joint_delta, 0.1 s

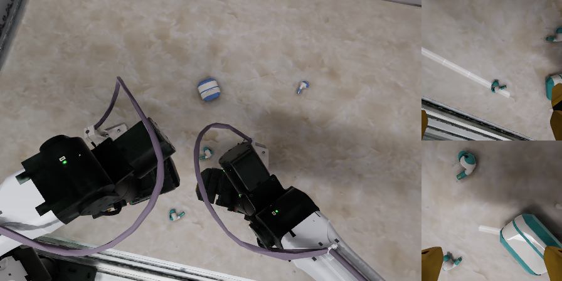R joints 47 97 56 -26 -8 50, 237 -14 59, 18 39 -90, 3 -92 -39, 78. L joints -42 81 68 -70 0 -73, 198 134 150, 10 -7 -99, 54 -84 11, 91. Camera 151 -7 779, 24 6 -97, 21 -98 -1

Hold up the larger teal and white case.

R517530566406577637501 L500500500500500500501
